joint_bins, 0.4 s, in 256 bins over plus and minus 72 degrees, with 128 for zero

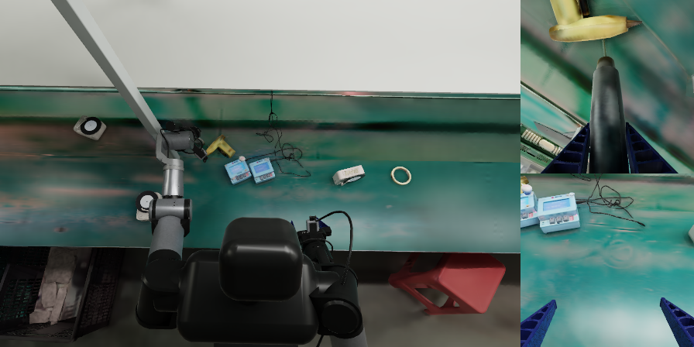R joints 47 -21 14 -144 -7 31 -87, 247 -212 151, 81 14 -57, 16 -99 -2, 103. L joints -58 20 12 -46 12 66 -128, 623 292 148, 46 -1 -89, -59 74 -32, 35. Camera 45 -18 1282, 34 -1 -94, 2 -100 1

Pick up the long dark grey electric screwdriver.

128 128 128 128 128 128 128 255 127 128 129 129 129 129 129 0
